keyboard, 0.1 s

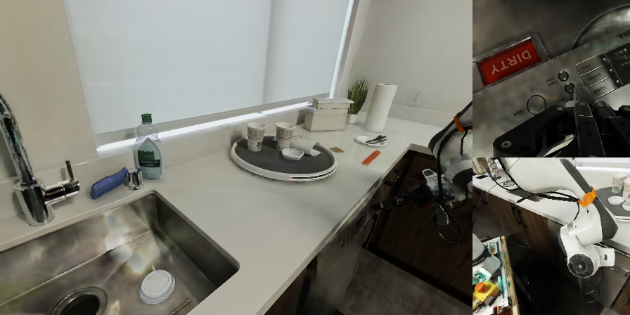R 540 493 688, -67 65 35, -71 -42 -57, 0. Camera 420, 2 42 91, 100 -5 0

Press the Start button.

> a1 w2 x1
